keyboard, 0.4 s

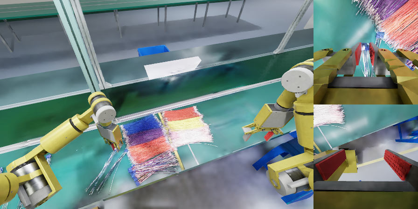R 429 573 356, 0 100 -1, 100 -1 -1, 83. L -218 717 393, 0 100 0, 91 0 -41, 18. Base. Camera 764, 0 71 71, 100 1 0

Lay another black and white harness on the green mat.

L> a32 r50 s4 x5
